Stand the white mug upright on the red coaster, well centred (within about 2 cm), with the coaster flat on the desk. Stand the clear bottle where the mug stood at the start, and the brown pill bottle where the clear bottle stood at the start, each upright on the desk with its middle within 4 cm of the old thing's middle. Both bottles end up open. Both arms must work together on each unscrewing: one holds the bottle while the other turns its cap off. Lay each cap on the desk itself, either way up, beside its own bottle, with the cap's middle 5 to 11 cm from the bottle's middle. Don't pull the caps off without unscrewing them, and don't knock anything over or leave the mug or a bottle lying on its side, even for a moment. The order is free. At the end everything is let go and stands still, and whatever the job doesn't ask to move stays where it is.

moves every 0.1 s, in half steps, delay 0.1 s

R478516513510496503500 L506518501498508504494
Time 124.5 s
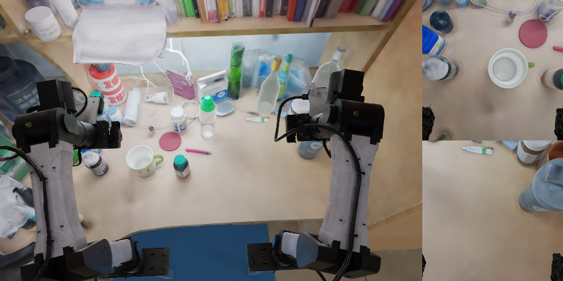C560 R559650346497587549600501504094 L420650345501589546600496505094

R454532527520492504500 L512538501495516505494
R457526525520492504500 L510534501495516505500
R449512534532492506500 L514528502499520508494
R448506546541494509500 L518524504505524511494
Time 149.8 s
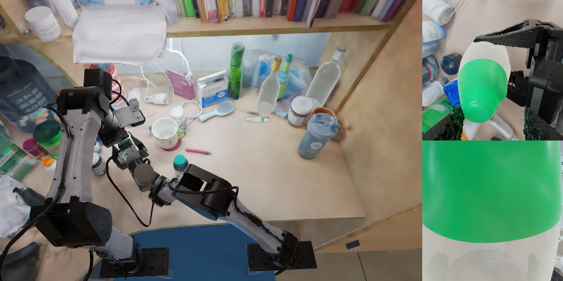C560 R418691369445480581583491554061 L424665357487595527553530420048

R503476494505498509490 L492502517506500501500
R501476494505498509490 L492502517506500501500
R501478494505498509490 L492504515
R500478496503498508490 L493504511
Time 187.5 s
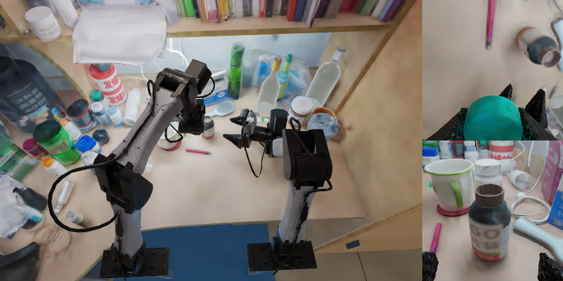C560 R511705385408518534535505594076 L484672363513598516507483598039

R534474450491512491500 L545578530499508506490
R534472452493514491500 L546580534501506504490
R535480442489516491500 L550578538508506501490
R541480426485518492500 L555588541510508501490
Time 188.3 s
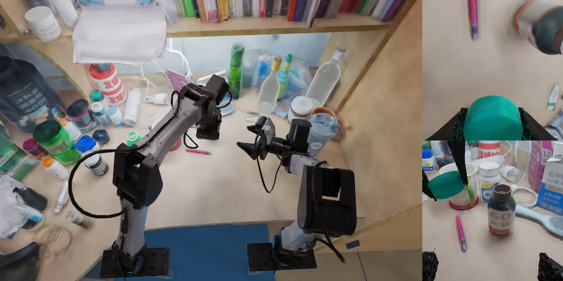C560 R523693368416526547550506586076 L496690368516597518513480597039

R529488443489514495500 L544578536512506499490
R513502463488506497500 L542582535514506498490
R499522478486500498500 L538584537517504496490
R496526483488500501500 L538594535516506498490
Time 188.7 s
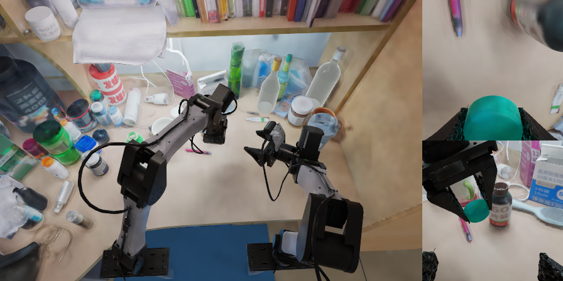C560 R528688362420528553556506582076 L501701371518596522515475596039

R497518488492500499500 L536576533516506498490
R497516490494500499500 L531572528514506500490
R497512492 L521566525510504501490
R497506494 L514568520508504503490
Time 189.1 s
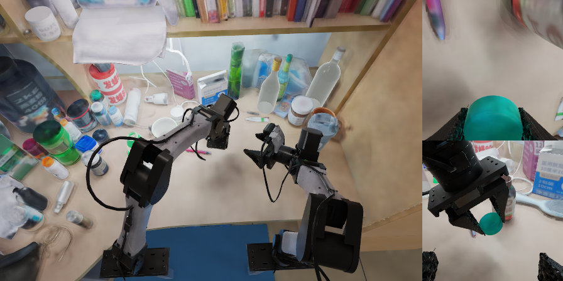C560 R528690360420530552557509582076 L504710373521594526516470594039

R499502496 L510568515506504503490
L507562511505504505490
L509548511505504505490
L509544511505504505490
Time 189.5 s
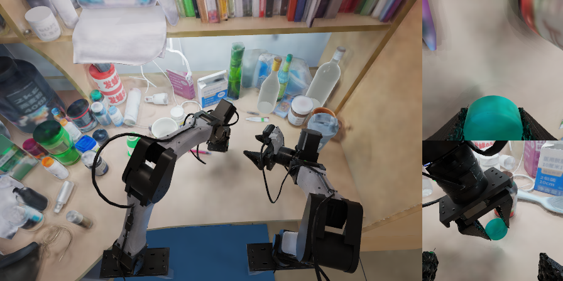C560 R528691360420531552557510582076 L505716374522594528516469594039

L507544509503504504490
L505550507501504506490
L503554504501504508490
L503554504501504508490
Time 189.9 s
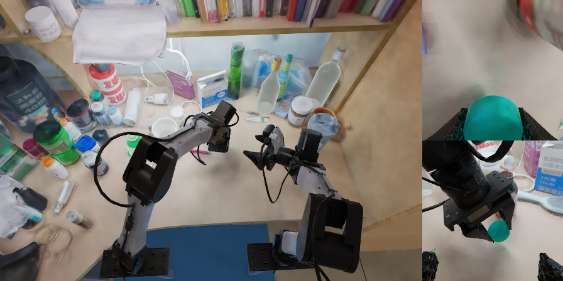C560 R528691360420531552557510582076 L506718375523593529515467593039

L502548502501504508490
L502540502501504506490
L504536502501504506490
L504534502501504506490
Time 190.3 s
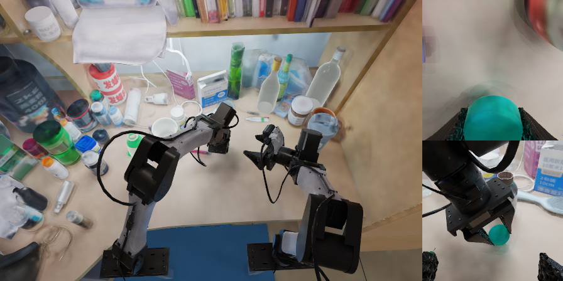C560 R528691360420531552557510582076 L506720375523593529515467593039

L503532504501504506490
L504532502501504506490
L502528500499502506490
L502518500
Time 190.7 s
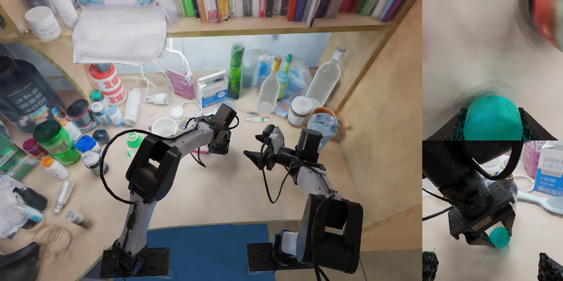C560 R528691360420531552557510582076 L506723375522593529517467593039

L502508502
L500506502
L500506502
L500506502
L500508502
L500508502
L500508502
L500508502
L500508502
L500506502
L500506500500500502516
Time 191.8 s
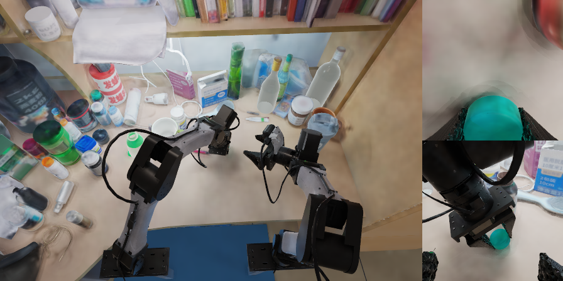C560 R528691360420531552557510582076 L506723375521593529517467593039

L500506500500500502516
L500508500500500502512
L499512490
L497512490494502501500
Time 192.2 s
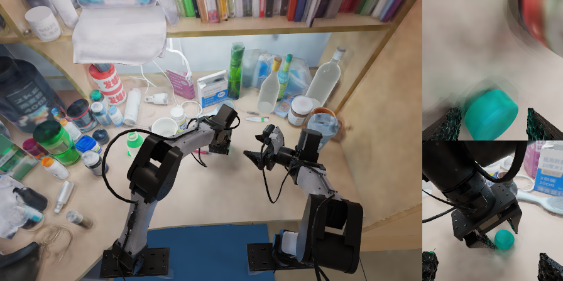C560 R528691360420531552557510582076 L506723377521592532517465592053

L497512490494502501500
L497512490494502501500
L497512490494502501500
L494496483494500501500
L491478479494500501500
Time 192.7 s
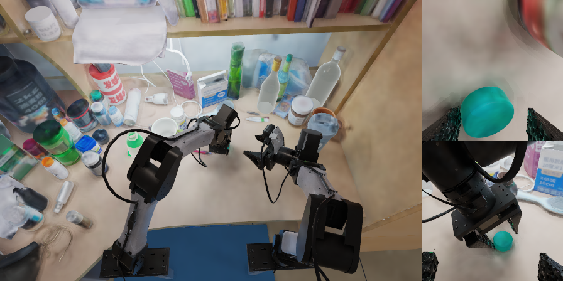C560 R528691360420531552557510582076 L506723377521592532517465592053

L482452464494504503500
L476426451496506501500
L467408425498510504500
L465388411502512502500
L478400437504508499500
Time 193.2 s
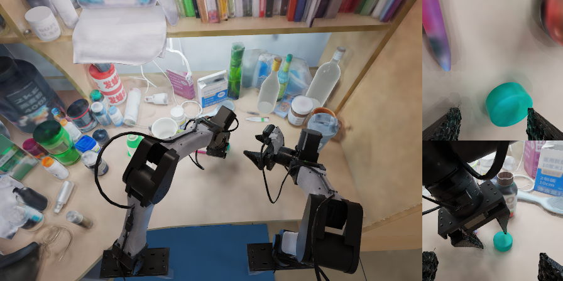C560 R528691360420531552557510582076 L503719370519594528521468592053

L486424464504506497500
L488454484
L488468486
L488468486
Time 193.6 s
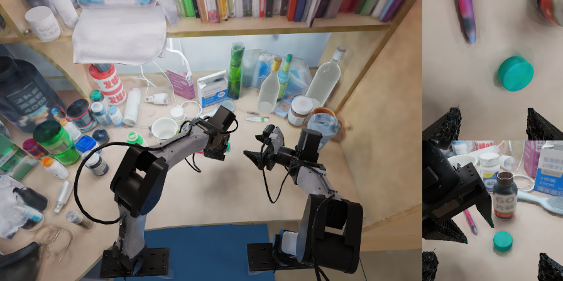C560 R528691360420531552557510582076 L502712366520593529524466591053

L487468488
L491466491
L494468497
L498480500
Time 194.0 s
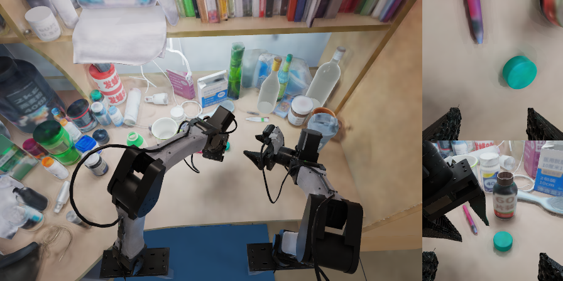C560 R528691360420531552557510582076 L501710364520594529524467591053

L500494500
L502504498
L502504500
L502504500
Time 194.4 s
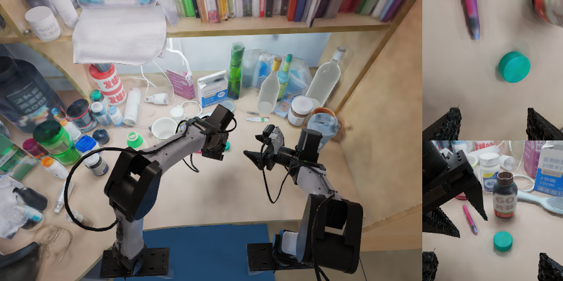C560 R528691360420531552557510582076 L501707364521593530524466591053

L502504500
L502504500
hold
hold
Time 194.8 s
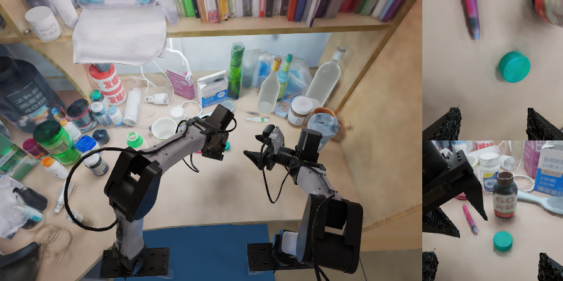C560 R528691360420531552557510582076 L501707364521593530524466591053

hold
hold
hold
hold
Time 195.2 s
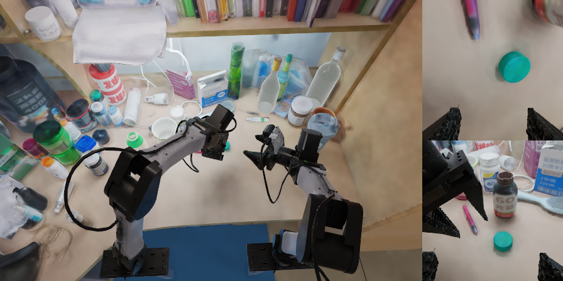C560 R528691360420531552557510582076 L501707364521593530524466591053

hold
hold
hold
hold
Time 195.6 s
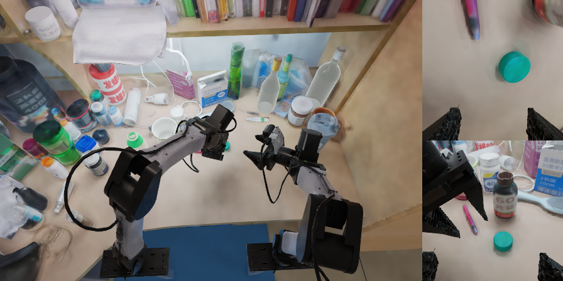C560 R528691360420531552557510582076 L501707364521593530524466591053

done
